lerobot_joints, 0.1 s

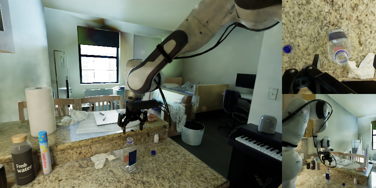R joints -9 19 28 -120 -13 138 29, 553 185 223, 0 0 -100, 0 100 0, 89. Camera -15 469 541, 85 -48 -19, -49 -87 3
{"j1.pos": -9.2, "j2.pos": 19.1, "j3.pos": 28.5, "j4.pos": -120.2, "j5.pos": -13.5, "j6.pos": 137.7, "j7.pos": 28.8, "grip.pos": 100}

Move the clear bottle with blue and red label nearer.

{"j1.pos": -9.3, "j2.pos": 21.2, "j3.pos": 28.0, "j4.pos": -117.9, "j5.pos": -14.1, "j6.pos": 137.2, "j7.pos": 27.5, "grip.pos": 100}
